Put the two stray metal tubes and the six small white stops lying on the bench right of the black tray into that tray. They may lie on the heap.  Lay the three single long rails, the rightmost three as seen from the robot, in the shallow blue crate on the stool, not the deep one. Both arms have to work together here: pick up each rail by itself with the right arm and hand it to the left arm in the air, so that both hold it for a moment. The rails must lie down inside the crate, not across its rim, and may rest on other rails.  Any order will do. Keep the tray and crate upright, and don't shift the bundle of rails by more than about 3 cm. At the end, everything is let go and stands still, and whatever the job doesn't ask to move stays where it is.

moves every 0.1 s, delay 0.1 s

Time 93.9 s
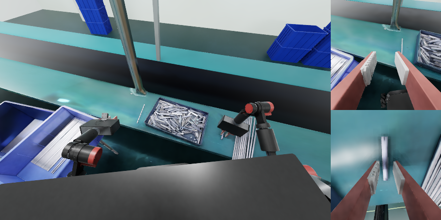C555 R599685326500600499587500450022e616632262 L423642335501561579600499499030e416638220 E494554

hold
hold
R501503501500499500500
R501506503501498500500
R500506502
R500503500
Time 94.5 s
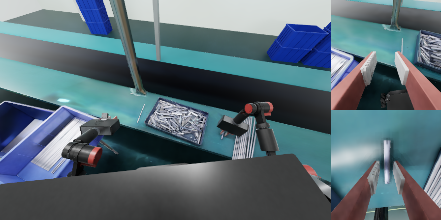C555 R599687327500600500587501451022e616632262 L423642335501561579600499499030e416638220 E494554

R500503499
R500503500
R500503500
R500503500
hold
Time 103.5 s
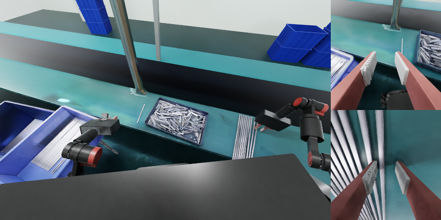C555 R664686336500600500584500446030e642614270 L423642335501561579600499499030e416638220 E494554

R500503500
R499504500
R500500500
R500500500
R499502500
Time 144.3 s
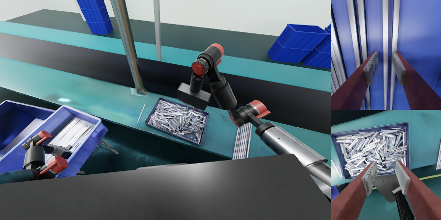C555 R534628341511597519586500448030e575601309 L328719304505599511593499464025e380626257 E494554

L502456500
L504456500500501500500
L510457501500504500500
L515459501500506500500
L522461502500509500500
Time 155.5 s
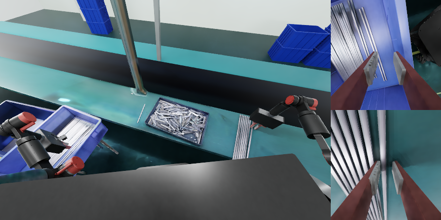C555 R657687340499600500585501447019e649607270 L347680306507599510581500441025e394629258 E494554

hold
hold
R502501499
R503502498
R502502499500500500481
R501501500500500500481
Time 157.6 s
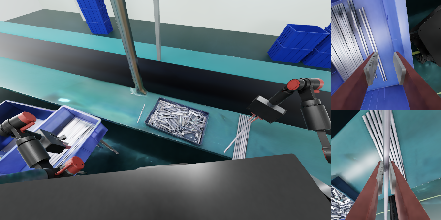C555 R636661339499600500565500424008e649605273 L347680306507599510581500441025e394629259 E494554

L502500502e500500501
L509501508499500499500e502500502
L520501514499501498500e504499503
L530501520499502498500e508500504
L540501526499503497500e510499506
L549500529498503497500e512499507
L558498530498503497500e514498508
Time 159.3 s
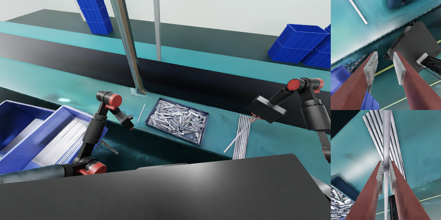C555 R637661339499600500565500424008e649605273 L450667331515599499569489429025e420623271 E494554

L567479484503504502500e522491506
L557481482503503502500e521491505
L550482482503502502500e519491504
L543484482504502502500e517491504
L535486484504502502500e514492503
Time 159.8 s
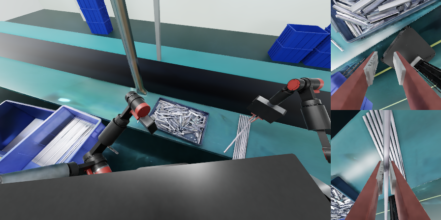C555 R637661339499600500565500424008e649605273 L480657321511599505566496425026e431618273 E494554

L527489487503501501500e512493502
L518492490e508495501
L510495494501501501500e505497501
L504498498e502499501
hold
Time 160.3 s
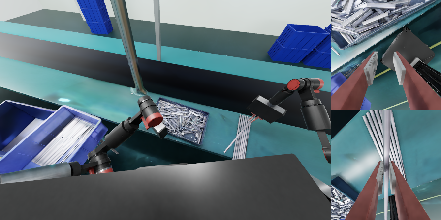C555 R637661339499600500565500424008e649605273 L489653317509599508565500424026e435616274 E494554

hold
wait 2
R495501501e498501502
R483506504499501501492e491505507
R466512508498502502492e482510515
R448515512498501503492e472514521
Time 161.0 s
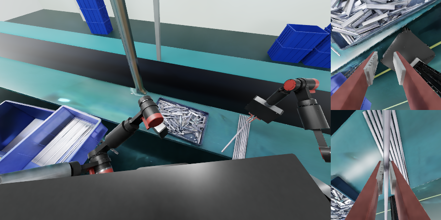C555 R630663340498600498563500423008e644608277 L489653317509599508565500424026e435616274 E494554

R434517513497501504493e463516525
R422517513497501503493e455516529
R411513511497500502493e448514530
R404508508497500502493e441511530
R399503503e436507526
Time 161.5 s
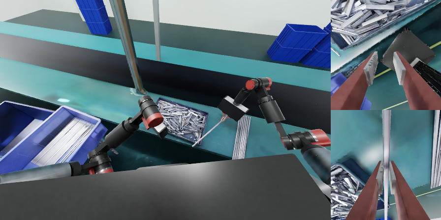C555 R587671347493599492562498421008e620614290 L489653317509599508565500424026e435616274 E494554

R398498498499499499493e433502523
R400493493500497498493e431498519
R405488488502497498493e433495512
R412485483503498498493e438492507
R424484482503498498493e445489503
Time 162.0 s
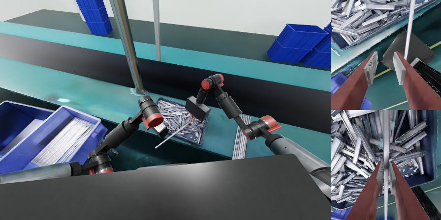C555 R536667343497600493563497422008e587614300 L489653317509599508565500424026e435616274 E494554

R436484482504498498493e452489500
R450486484504498498493e462490498
R464489487503498499493e472492497
R477492491e483495497
R492497497e493498499
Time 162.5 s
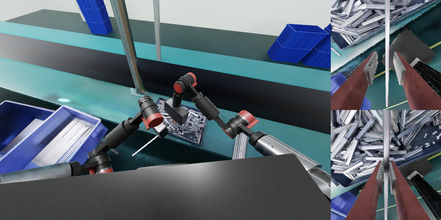C555 R511661335499600499566500425008e568610300 L489653317509599508565500424026e435616274 E494554

hold
hold
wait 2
R500486500
R500473501
R499477501
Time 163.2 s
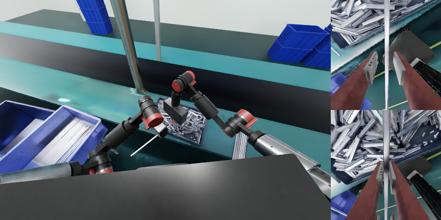C555 R512655336500600499565499424008e566608301 L489653317509599508565500424026e435616274 E494554

R499484500
R499492501e493499497
Re494502496
hold
hold
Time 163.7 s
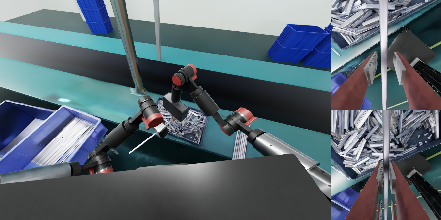C555 R511651336500600499565500424008e564606301 L489653317509599508565500424026e435616274 E494554

hold
L500500500500500500474
L499500500500500500474
L499500500500500500484
L500500500500500500492
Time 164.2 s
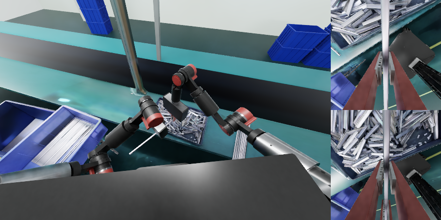C555 R511651336500600499566499425008e564606301 L489653317509599508565500424008e435616274 E494554

L500500500500500500492
L500500500500500500492
R500500500501500500523
R501500500501500500523
R500500500500500500515
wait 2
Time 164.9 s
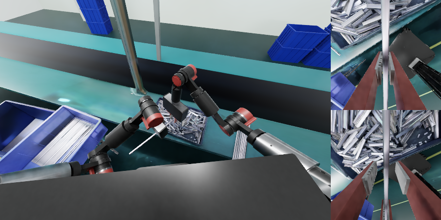C555 R511651336500600499565500424030e564606302 L489653317509599508565500424008e435616274 E494554

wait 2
R505484498
R509468497
R520469494
R531475490
R533478489e512506499
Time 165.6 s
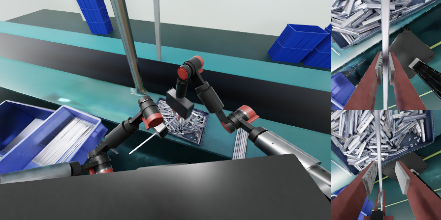C555 R519639333500600500566500425030e567604304 L489653317509599508565500424008e435616274 E494554

R532478489e510505499
R518488494
R505498499
R501500500
hold
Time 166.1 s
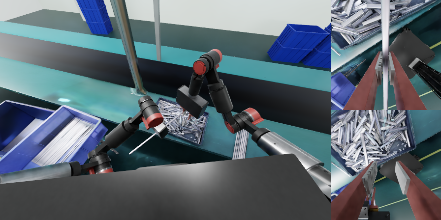C555 R528633330500600500565500424030e571606304 L489654317509599508565500424008e434616274 E494554

hold
L498501501e498501500
L491504505499499500492e495502500
L482508509498498500492e492504500
L473511513497498500492e488505500
L464514516497497501492e485506500
L454517518496496501492e481507500
L446519519496496501492e478507500
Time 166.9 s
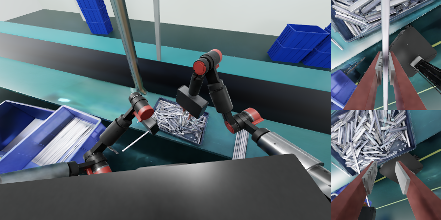C555 R528633330500600500565500424030e571606304 L472660324508600502568496427008e427619274 E494554

L439520519496495501492e476507499
L430520518496494500492e473507499
L423519516496493500492e471506498
L418518512497493500492e471505497
L413515507498493500492e470505496
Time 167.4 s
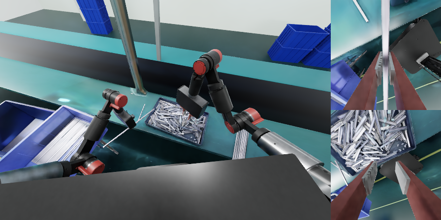C555 R528633330500600500565500424030e571606304 L434671333508600496575491435008e413622273 E494554

L410512502498492500492e469503496
L407510497499491500492e469502495
L409506492501492500492e470501494
L410503486501492500492e470500493
L414500482502492501492e472499493
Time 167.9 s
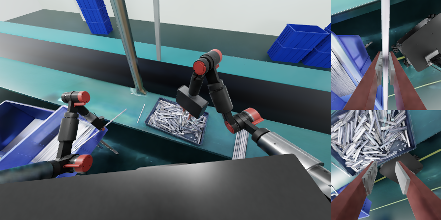C555 R528633330500600500565500424030e571606304 L385676331509599496584490446008e397624270 E494554

L418497478503492501492e474499492
L423495474503492501492e475498493
L431493473504493501492e477497493
L438492472504494501492e480497493
L446492473504494502492e482497494
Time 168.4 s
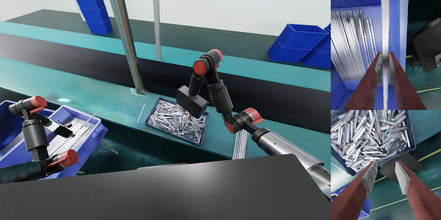C555 R528633330500600500565500424030e571606304 L345673317508600504590495457008e384623267 E494554

L454492475504495502492e485497494
L462493477504496501492e487497496
L471493481503497501492e490497497
L480495486502497501492e492498498
L490498493e496499499
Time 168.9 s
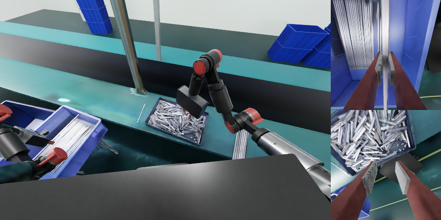C555 R528633330500600500565500424030e571606304 L326670307505599511593499464008e378621265 E494554

L496499497e498499500
hold
hold
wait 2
L499504501e500500500
L496515505e500500499
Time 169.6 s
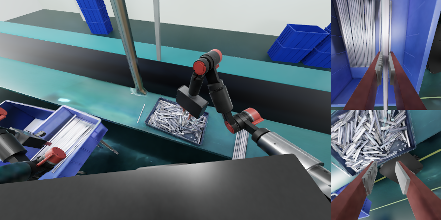C555 R528633330500600500565500424030e571606304 L325670306505599511593499464008e377621264 E494554

L494529508e499501498
L493542508500501500492e499502497
L494551507e499502496
L496558505e499502496
L500561500e500502496
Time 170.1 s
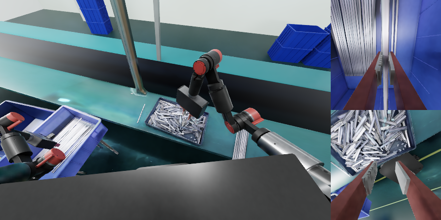C555 R528633330500600500565500424030e571606304 L322694311505599511593500464008e377622263 E494554

L503560496e500502496
L506554493e500502497
L507547491e500502497
L507535491e500501497
L504520494e500501498
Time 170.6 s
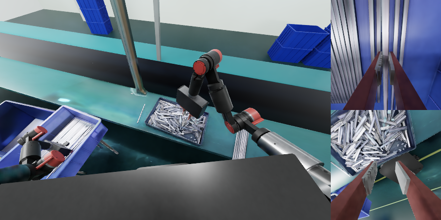C555 R528633330500600500565500424030e571606304 L325721307505599511593499463008e376622261 E494554

L502507497e500500499
hold
hold
hold
hold
L500500500500499500518
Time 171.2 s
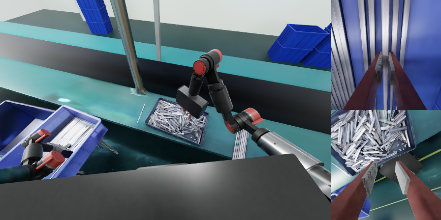C555 R528633330500600500565500424030e571606304 L325723306505599511593499463008e376623261 E494554

L500500500500499500518
L500500500500500500512
hold
hold
hold
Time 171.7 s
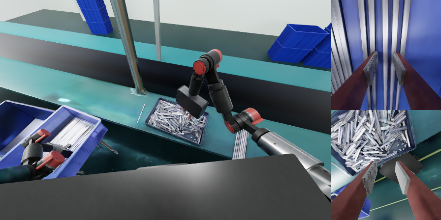C555 R528633330500600500565500424030e571606304 L325723306505599511593500464025e377623261 E494554

hold
L500477501
L500454500500500500505
L501448499
L500448500
L501448500
L500447501
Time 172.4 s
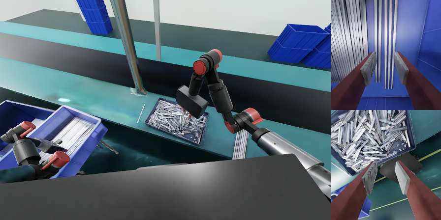C555 R528633330500600500565500424030e571606304 L325695306505599511593500464030e381624262 E494554

L500448500
L500447500
L500471501
L499493501
hold
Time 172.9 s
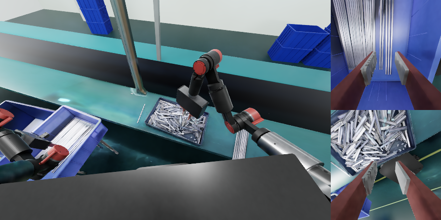C555 R528633330500600500565500424030e571606304 L324676307504599512593500464030e380621266 E494554

hold
hold
hold
hold
hold
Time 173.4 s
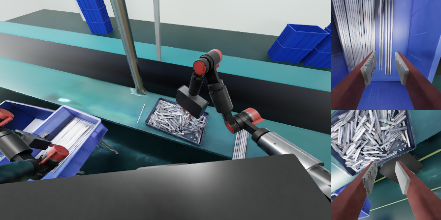C555 R528633330500600500565500424030e571606304 L324676306505599512593500464030e380621266 E494554

hold
hold
hold
hold
hold
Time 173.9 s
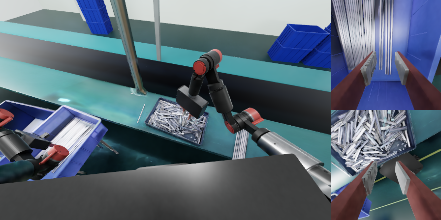C555 R528633330500600500565500424030e571606304 L324676306505599512593500464030e380621266 E494554

hold
hold
hold
hold
hold
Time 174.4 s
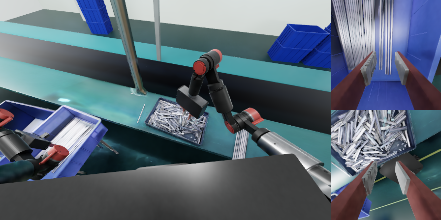C555 R528633330500600500565500424030e571606304 L324676306505599512593500464030e380621266 E494554

done
